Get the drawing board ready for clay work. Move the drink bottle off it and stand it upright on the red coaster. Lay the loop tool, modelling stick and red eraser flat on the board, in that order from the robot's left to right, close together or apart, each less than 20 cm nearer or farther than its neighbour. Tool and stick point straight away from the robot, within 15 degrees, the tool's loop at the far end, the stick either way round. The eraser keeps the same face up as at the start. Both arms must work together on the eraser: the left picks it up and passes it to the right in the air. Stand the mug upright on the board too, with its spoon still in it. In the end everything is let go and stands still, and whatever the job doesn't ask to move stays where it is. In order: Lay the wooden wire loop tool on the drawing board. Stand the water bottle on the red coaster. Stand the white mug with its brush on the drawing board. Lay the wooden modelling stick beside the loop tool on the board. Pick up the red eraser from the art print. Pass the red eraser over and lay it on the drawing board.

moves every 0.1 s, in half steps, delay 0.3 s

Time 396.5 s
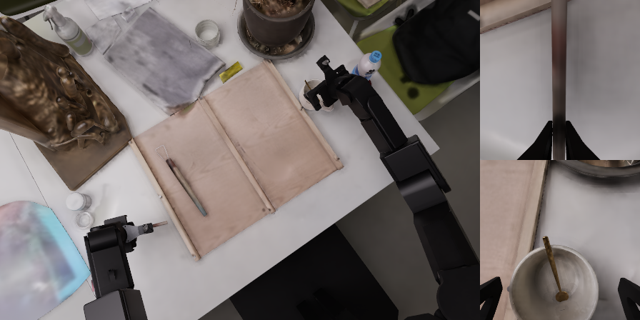C579 R564744357463582543576500565100e633714277 L422753244515598511524507403011e446667185

R503512499
R504512498
R504512498
R504512498
R504512498
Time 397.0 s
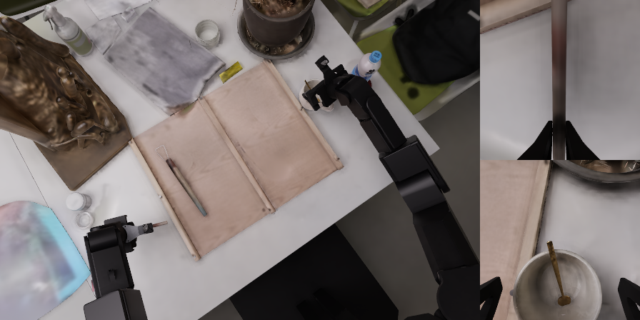C579 R563744357462582544576500565100e632714277 L422753244515598511524507403011e446667185

R504510498
R504508501
R503506499
R503504499
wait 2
R499502494
R497506491
R498512489
R496520488
R500516490
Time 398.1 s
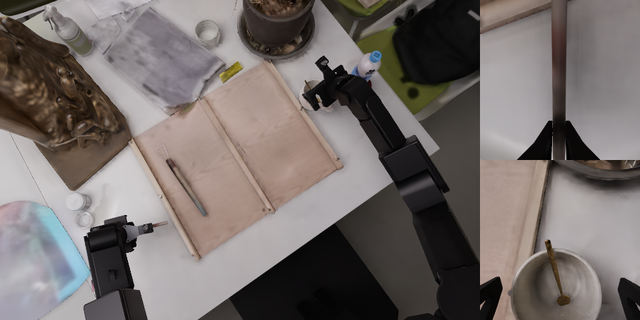C579 R563745357463582544577501564100e632714277 L422753244515598511524507403011e446667185

R500516493
R502518494
R502518494
R503524492
R503528492
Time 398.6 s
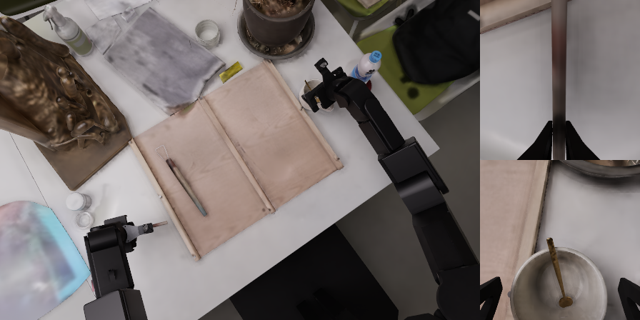C579 R563746357462581545577500564100e632715276 L422753244515598511524507403011e446667185

R504526491
R504528491
R503526492
R505526493
R504528491
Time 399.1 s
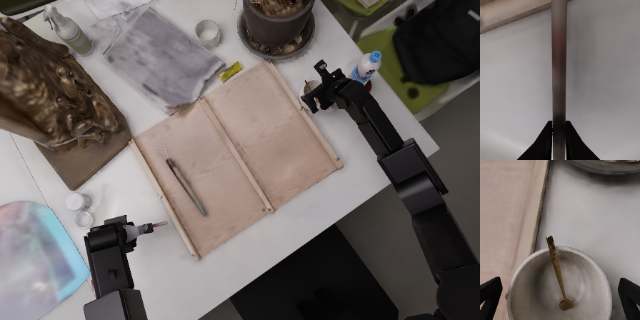C579 R563749357462581545577501564100e632716276 L422753244515598511524507403011e446667185

R506530492
R504526491
R504520491
R503514492
R503512492498498499469
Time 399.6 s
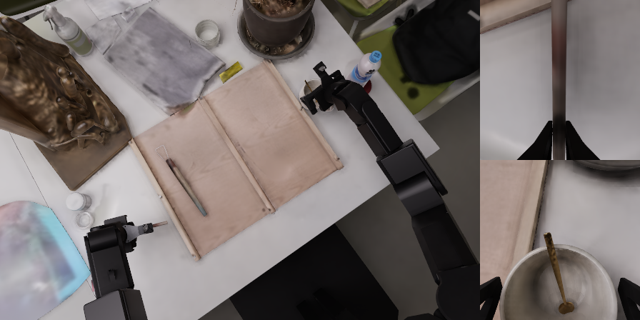C579 R563752357462581544577501564100e632716275 L422753244515598511524507403011e446667185

R503514492498498499469
R505514493498500499482
R505512493498500499484
R505514493497500498484
R500500500500500500484
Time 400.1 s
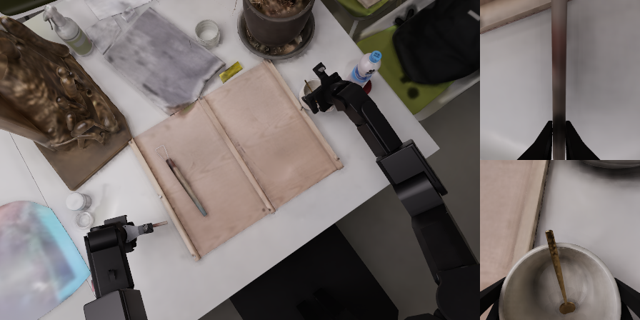C579 R563752356462581544576501565085e632716275 L422753244515598511524507403011e446667185

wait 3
R505486503
R508470506
R512450508
R513432514
R507408517506500502490
R508384523509500504490
R503390531514500507490
R504410537516502509490
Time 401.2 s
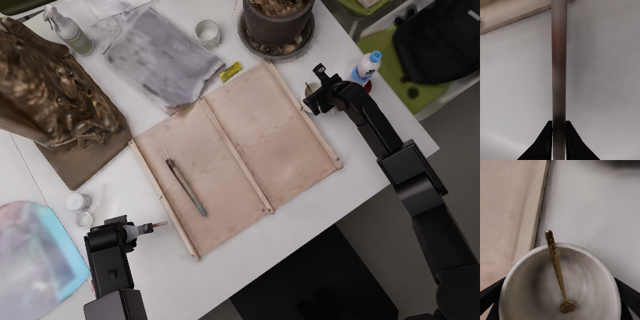C579 R564750353465586538575502566085e633716276 L422753244515598511524507403011e446667185

R508440527511502505490
R510452521509502504490
R510452521509502504490
R510452521509502504490
R506456519508502503490
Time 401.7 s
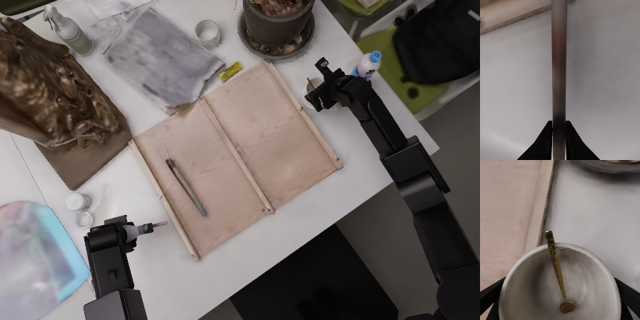C579 R563743354463584540575502566085e633714277 L422753244515598511524507403011e446667185

R501468513
R497484505
hold
hold
hold
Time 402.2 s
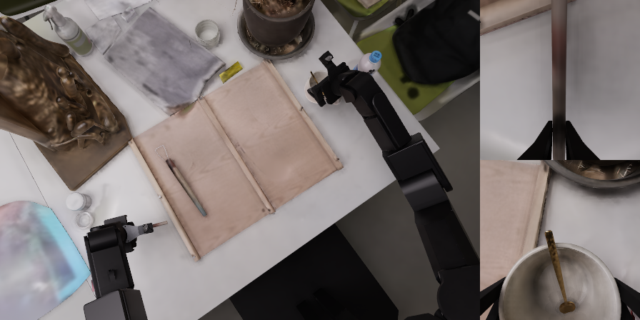C579 R564737357462582543576501565085e634713278 L422753244515598511524507403011e446667185

R492500497 L510498507500490500490
R482500495 L521500512500480500490
R465500490 L541500526505472496490
R448500483 L551504528503468495490
R433500478 L555502533505466493490
R417506469499494502490 L556500539507464493490
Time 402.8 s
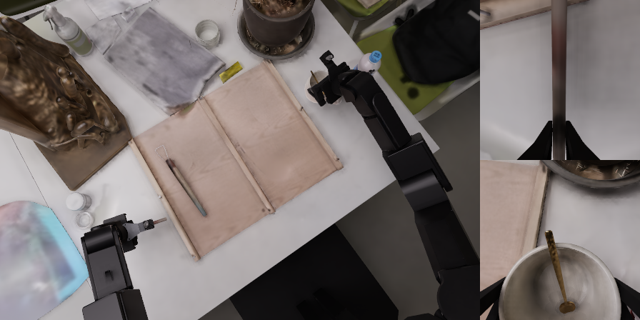C579 R565736358464582545578500563085e632713278 L425752245510599512541507409011e446673182

R417506469499494502490 L558502540508464491490e511560481
R422502472 L551506528505464493490e508542481
R425500475 L537508513495470504490
R423500474 L546506518501468498490
R420502471 L550504520502468497490
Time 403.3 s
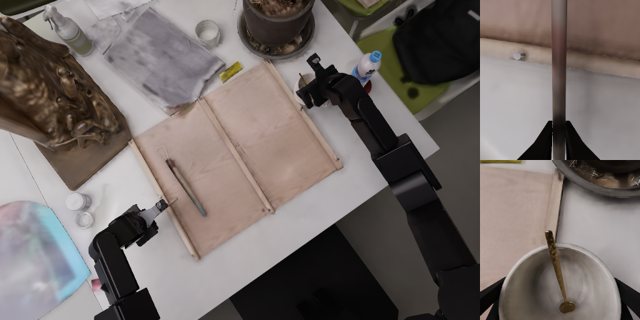C579 R553737354464582545577500563085e625714279 L435751253507598517567508426011e448687177

R423506471 L553496525504468498490
R425508472 L554494528504468498490
R429512473 L562496531505470496490
R426512473 L566498534505470496490
R426516470 L566496534503470495490e514518515
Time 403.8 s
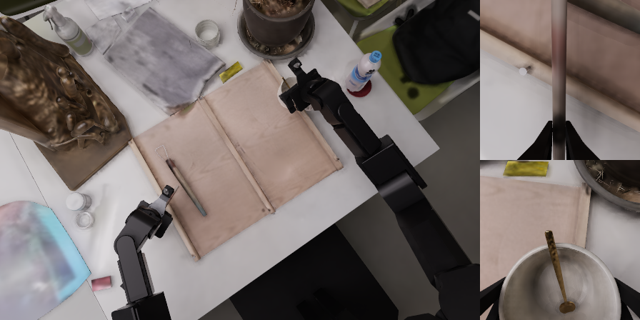C579 R540735350463581545577500564085e616715279 L442752257499599517589509454011e450695174

R427520471 L562494533505472496490e511510520
R429524473 L557496527500472500490
R441534476 L560494532503470499490
R448538476 L565502533503472499490
R463540479 L554504528501470503490e519510535
